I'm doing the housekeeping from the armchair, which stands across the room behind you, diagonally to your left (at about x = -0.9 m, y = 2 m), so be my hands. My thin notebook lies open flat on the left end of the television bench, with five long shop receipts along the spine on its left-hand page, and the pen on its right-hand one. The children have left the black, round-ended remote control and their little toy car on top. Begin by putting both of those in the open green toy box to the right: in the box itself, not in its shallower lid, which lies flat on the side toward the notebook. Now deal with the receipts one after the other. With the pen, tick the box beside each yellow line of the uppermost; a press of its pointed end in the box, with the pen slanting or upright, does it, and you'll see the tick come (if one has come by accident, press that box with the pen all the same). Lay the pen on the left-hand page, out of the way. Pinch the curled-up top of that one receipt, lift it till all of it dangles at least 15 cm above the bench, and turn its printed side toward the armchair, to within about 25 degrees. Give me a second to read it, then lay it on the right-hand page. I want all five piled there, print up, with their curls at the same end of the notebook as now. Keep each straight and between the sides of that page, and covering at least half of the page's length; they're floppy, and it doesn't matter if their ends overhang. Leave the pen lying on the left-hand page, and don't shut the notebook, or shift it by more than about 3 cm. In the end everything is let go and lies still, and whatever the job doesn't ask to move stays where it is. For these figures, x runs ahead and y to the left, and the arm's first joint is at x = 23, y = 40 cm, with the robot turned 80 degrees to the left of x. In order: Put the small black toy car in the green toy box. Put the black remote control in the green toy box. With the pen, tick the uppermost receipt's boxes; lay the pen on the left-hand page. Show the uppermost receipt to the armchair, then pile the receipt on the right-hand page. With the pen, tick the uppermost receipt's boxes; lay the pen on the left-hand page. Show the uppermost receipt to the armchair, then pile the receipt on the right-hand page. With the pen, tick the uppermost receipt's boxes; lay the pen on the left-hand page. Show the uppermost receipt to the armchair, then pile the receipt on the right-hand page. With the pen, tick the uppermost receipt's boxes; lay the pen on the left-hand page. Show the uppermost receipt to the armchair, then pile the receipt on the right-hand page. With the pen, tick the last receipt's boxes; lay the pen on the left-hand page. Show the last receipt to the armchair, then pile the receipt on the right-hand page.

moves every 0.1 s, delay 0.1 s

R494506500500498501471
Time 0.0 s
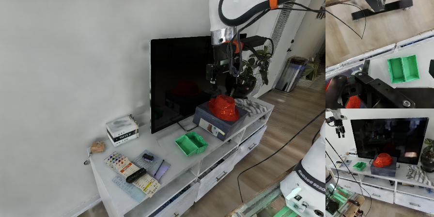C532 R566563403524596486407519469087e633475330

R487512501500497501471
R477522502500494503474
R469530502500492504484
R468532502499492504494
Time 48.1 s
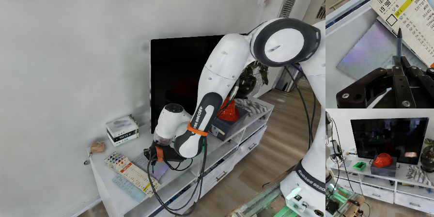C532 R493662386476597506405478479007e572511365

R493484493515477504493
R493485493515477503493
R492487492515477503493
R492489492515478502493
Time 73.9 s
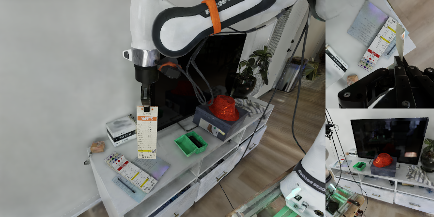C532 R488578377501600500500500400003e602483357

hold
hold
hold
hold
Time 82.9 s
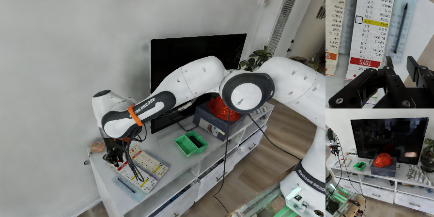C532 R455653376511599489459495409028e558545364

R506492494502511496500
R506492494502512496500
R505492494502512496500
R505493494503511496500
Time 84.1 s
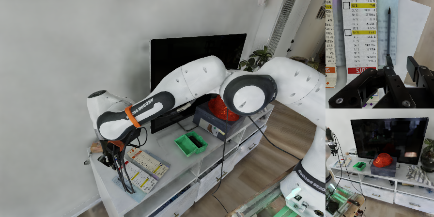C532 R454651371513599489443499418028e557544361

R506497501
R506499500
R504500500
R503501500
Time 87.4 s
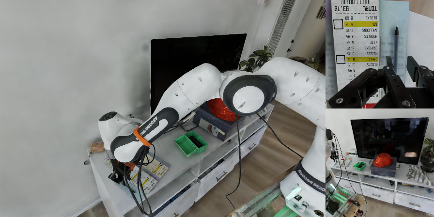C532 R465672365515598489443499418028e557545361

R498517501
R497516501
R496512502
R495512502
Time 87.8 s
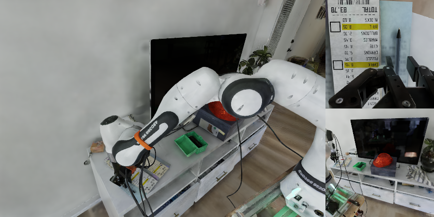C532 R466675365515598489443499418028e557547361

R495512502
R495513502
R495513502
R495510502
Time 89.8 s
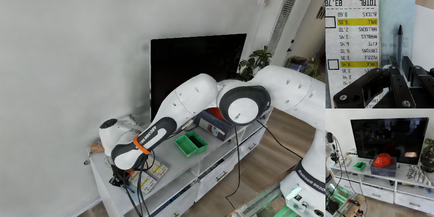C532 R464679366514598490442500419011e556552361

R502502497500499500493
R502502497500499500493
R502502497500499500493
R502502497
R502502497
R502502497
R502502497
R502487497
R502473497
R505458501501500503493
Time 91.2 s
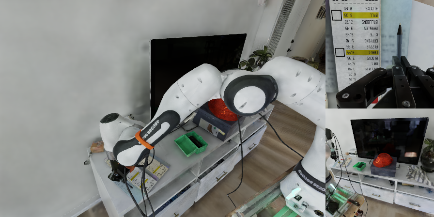C532 R462670368507600496443500418007e558542360

R542470519513501518493
R545473517513501518493
R543473515513501518493
R541471513512502519493
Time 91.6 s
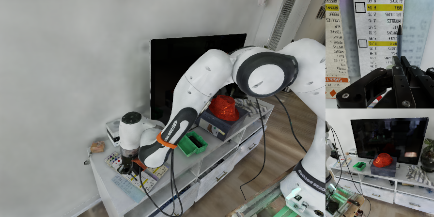C532 R467666376488599510443501418007e561527358

R538471512512502519493
R531473505507502514493
R528477503506502512493
R523480503505502512493
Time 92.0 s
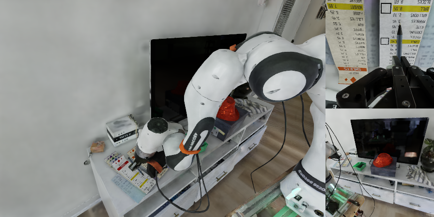C532 R475663382470592524443502418007e562520345

R522483507505501512493
R518489504503501509493
R514497502501502506493
R509501501499503505493
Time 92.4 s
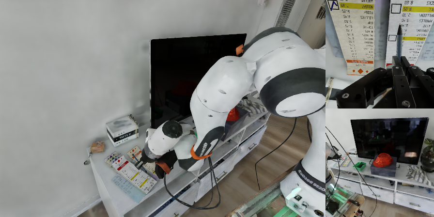C532 R479660383463588529444503417007e562520336

R506503502499503504493
R505504502499503504493
R505505502499502503493
R504504501498502503493
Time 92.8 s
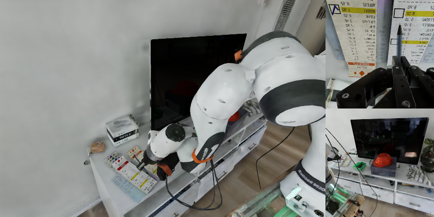C532 R480662383461587530443503418007e561523333

R503501501498503503493
R501497502498503503493
R500495502498503503493
R500495501498503503493
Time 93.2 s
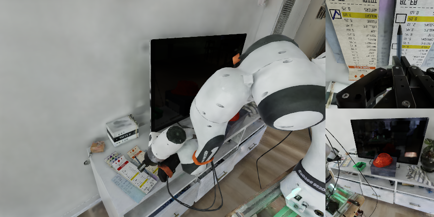C532 R481664383461587530443503418007e560525332

R500495501498503503493
R501496501498502503493
R503497500
R504498500
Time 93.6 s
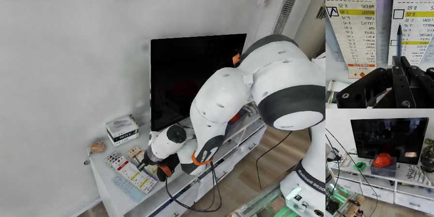C532 R480663384460587529442501419007e560525332

R504499500
R503499500
R502499500
R501498500
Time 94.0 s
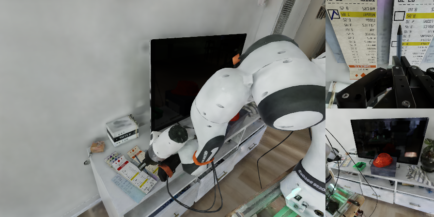C532 R481663384459587529442500419007e560525332

R500498500
R500498500
R500498499
R500498499
R500498499
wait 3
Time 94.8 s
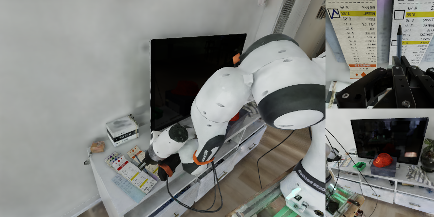C532 R481662384459586529441499419007e561524333

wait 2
R499506499
R497510499
R496511499
R497514499
R497516500
R496516501
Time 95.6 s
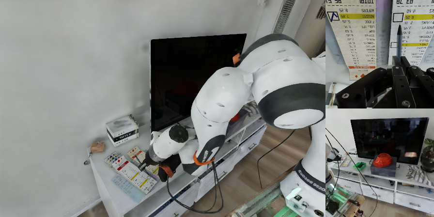C532 R481663383459587528441499419007e561524333

R496517502
R494518502
R493517502
R492515502
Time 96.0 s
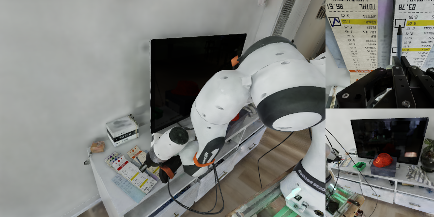C532 R483666383460587528441500419007e560525333

R492513502
R492511502
R492509502
R492509501
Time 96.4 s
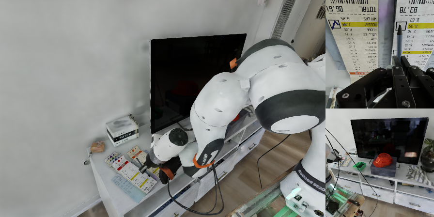C532 R483667383461587529441500419007e559527332

R492509501
R493508501
R495507501
R496504501
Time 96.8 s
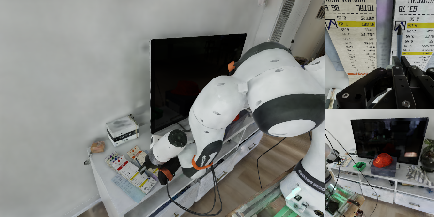C532 R481668383459587529441499419007e559529332

R498503501
R500503500
R501503500
R501502500
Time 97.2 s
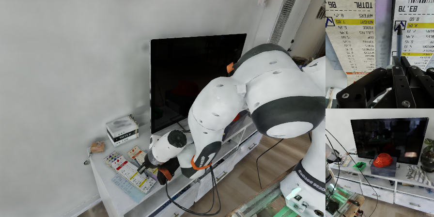C532 R480668384459587529442499419007e559529332

R501502500
R500491500
R499480501
R488477509
R478475517
R472477522
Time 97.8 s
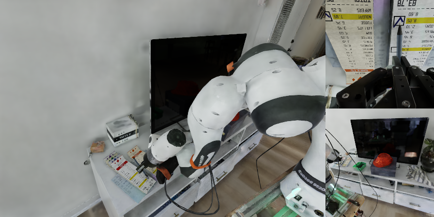C532 R477666385458586529442498419007e559529335

R472479522
R477482518500499497493
R486492511501499497493
R493500505501499496493
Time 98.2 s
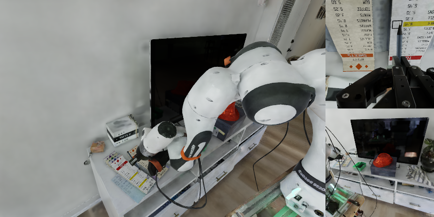C532 R469664391457586529441497419007e558529342

R498504501501499496493
R500507499501499496493
R501508500501499497493
R502506501501499497493
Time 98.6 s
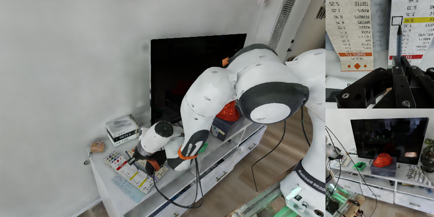C532 R468665392458586528441498419007e558530344

R501506501
R501505501
R500505501
R501503501
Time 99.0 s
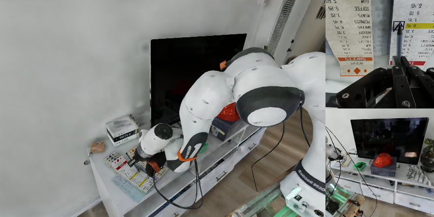C532 R468668392458586528441498419007e557533344

R501503500
R502503500
R502502500
R502502500
R502502500
R502502500
R502502500
R502491499
R502479499
R500477488497500492493
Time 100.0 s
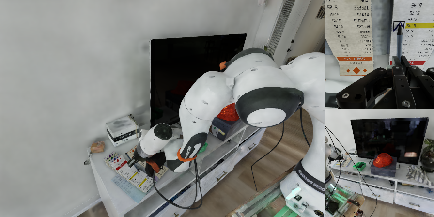C532 R467668392458586528442498419007e558532346

R499476478493500487493
R498478469489499483493
R497479467488498481493
R498482467488498481493
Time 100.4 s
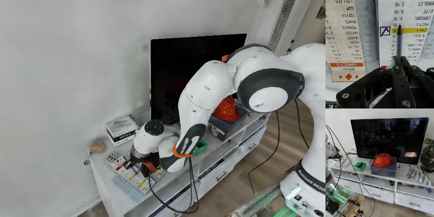C532 R466667385469592521440498420007e559528351

R499488466488498481493
R499494464488498480493
R499498462487498480493
R497504464487498480493
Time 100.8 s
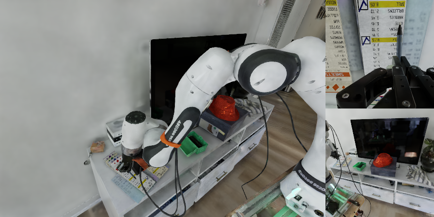C532 R465664375487599509441499420007e562527360

R496511468487499481493
R497521479489499483493
R497526488491499486493
R498526494492499489493
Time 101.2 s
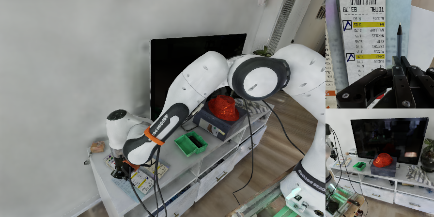C532 R465667367504600496441500420007e560534362

R498523497495499492493
R498517497497498495493
R498511496499498496493
R499507494499498497493
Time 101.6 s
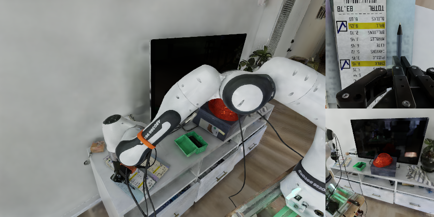C532 R464675367510599491440499420007e558545363

R500504493500498497493
R502504494500498497493
R503504494500498497493
R503502494500498497493
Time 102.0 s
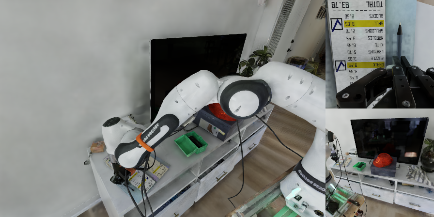C532 R463678367511599490440498420007e557549363

R503499494500498497493
R503498494501498497493
R504498493501498497493
R504498493501498497493
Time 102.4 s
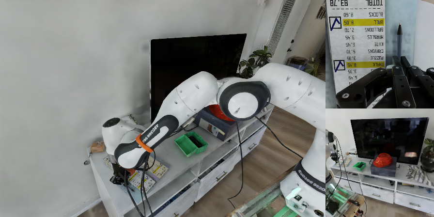C532 R463679367510599490440498420007e557550363

R505498493501498497493
R504498494501498497493
R503498496
R502499499
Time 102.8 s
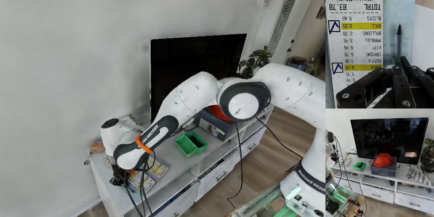C532 R464678365513599490442500419007e557550362

R501500502
R501500504
R500499504
R500499503
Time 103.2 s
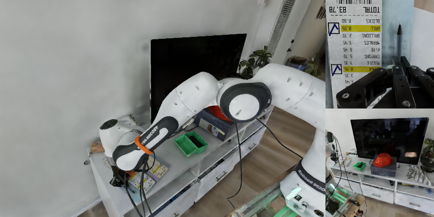C532 R464678365514599491442500419007e557550361

hold
hold
hold
hold
R500499499500500501514
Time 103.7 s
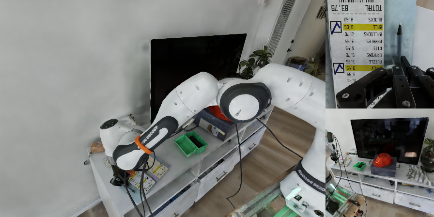C532 R464678366514599491442501419007e557550361

R500499499500500500514
R500499500500500500513
R500498500
R500495500
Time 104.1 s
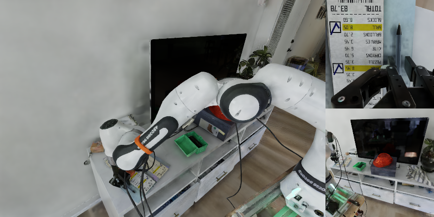C532 R464678365514599491442501419021e557550361

R500492500
R500483501500499502500
R500475501501497503500
R502469500501489504500
R504467500500482505500
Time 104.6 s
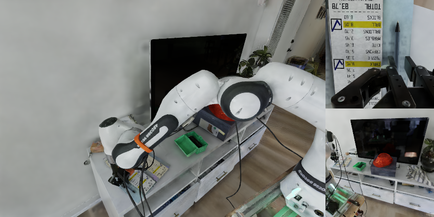C532 R463674366512599492444500417021e557547361

R505469501500477506500
R505472503501475506500
R504477507501473506514
R502480509501473506514
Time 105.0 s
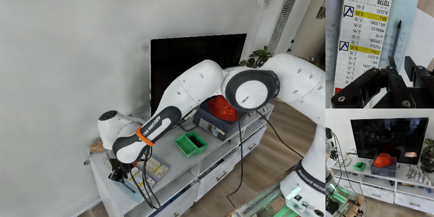C532 R462667366510599494462498407023e558541362

R498485514501472506511
R495489517501472506500
R492492519501472506500
R490494520501472506500
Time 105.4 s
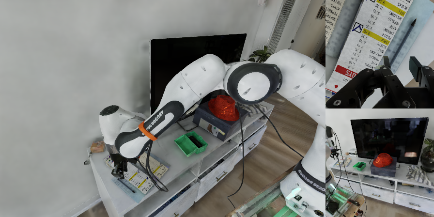C532 R461663371507600497489498401036e559538364

R487494521501473506500
R484494521501473507500
R481496522501473507500
R480498522502472507500
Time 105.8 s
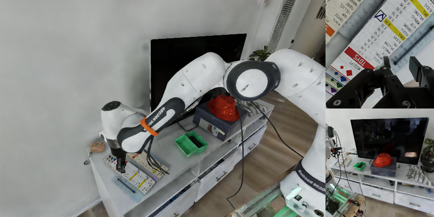C532 R459661377505600499516499401036e560538367

R479500522502472507500
R478501522502472507500
R477501522502473506500
R477501523502473506500
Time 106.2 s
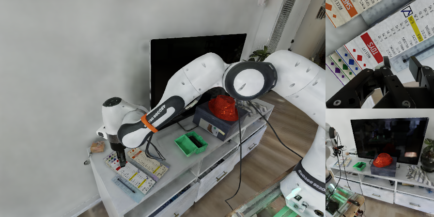C532 R456660384501600502543501410036e561540370

R477502523503473506500
R478502524503473506500
R478507523503475505500
R479511521503477505500
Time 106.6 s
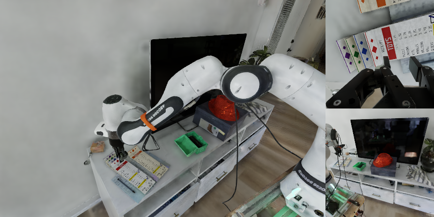C532 R451659391497600505568505427036e561545372

R481513519502481505500
R484515513502487504500
R486514510501492504500
R487513507501495504500
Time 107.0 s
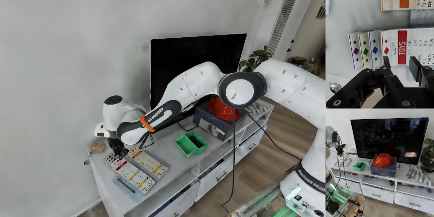C532 R449663395495600506579507439036e560550372

R488512506500497503500
R488511505501498503500
R489511505501498503500
R490509504501498503500
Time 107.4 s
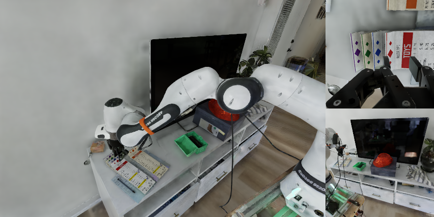C532 R448666396494600506580508440036e560554372

R492506503
R492503503
R492501503
R492500503
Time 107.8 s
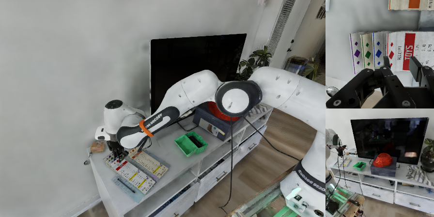C532 R448668396494600506581508441036e560556372

R493500503
R494501502
R496501502
R498501502
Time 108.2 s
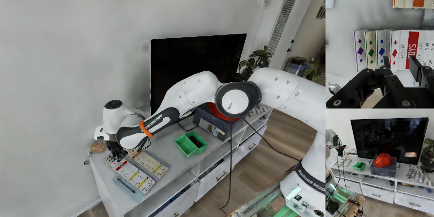C532 R446668396493600507581510442036e560557372

hold
hold
hold
hold
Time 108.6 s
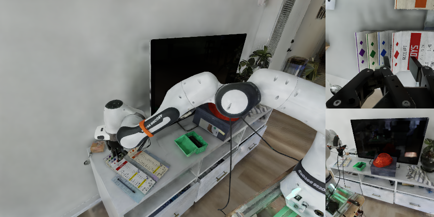C532 R446668397492599506581510442036e560558372

hold
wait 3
R501506502
R501511504
R501511504
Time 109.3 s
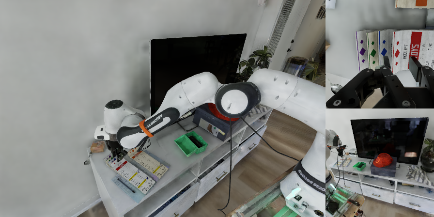C532 R446669396492599506581510442036e560559372

R500512505
R499511505
R498510505
R497510504
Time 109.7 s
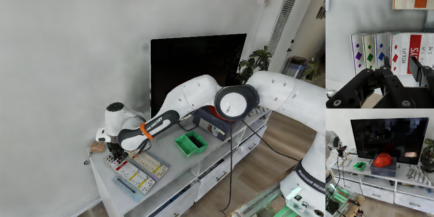C532 R447672397492600505580509441036e560561372

R497510504
R496510503
R496508502
R496505502
